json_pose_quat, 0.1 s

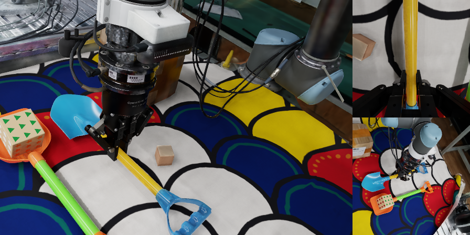R 560 0 37, 1 0 -100, 100 -1 1, 18. Camera 831 293 455, -65 -44 -61, -68 71 21
{"arm": {"position": [0.560, 0.000, 0.037], "rotation": [0.001, 0.710, 0.704, 0.003], "gripper": 0.018}}

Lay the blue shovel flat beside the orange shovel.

{"arm": {"position": [0.558, 0.001, 0.019], "rotation": [0.000, 0.710, 0.705, 0.002], "gripper": 0.005}}
